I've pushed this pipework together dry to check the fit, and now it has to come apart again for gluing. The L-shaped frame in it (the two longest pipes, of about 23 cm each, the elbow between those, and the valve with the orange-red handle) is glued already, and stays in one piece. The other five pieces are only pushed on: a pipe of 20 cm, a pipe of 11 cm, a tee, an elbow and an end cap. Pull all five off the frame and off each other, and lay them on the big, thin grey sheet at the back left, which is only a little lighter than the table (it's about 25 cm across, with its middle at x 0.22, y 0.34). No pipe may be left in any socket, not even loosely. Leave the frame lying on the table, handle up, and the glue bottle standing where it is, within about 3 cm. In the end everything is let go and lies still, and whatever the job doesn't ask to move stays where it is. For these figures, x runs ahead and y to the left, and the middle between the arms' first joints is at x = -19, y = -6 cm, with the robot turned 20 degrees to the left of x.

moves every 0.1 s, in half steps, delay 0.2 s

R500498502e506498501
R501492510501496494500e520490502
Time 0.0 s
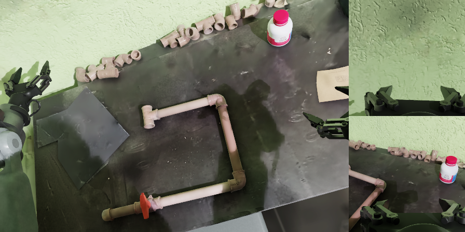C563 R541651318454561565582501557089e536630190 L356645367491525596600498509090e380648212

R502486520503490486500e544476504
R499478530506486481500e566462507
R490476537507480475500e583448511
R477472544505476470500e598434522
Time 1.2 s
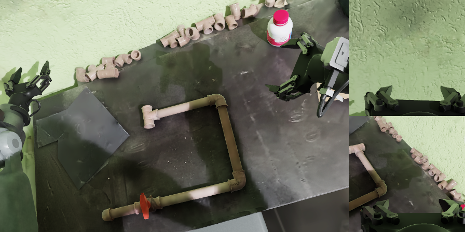C563 R512643338452571551539466585089e578590215 L356645367491525596600498509090e380648212

R347574426487456493500e521396649
R353582403484458494500e500412653
R365586384480462496500e484428653
R380582373478466498500e469444650
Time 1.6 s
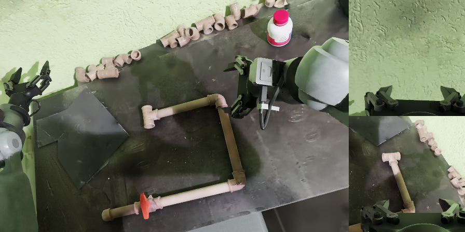C563 R479658325443577529510472595089e583569245 L356645367491525596600498509090e380648212

R397578365478468500500e458460638
R415570365478472500500e449472625
R436560375480478498500e446484611
R449548388484482498500e448492591
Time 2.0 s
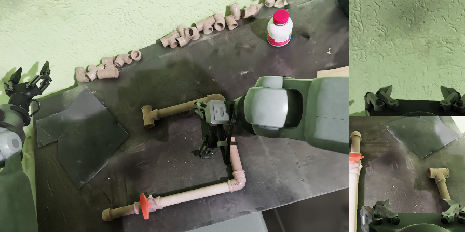C563 R462670305439579509494484598089e578562267 L356645367491525596600498509090e380648212

R464540402486486499500e454498574
R475528425488490499500e464502553
R485516452492494499500e477502532
R492506479e488502515
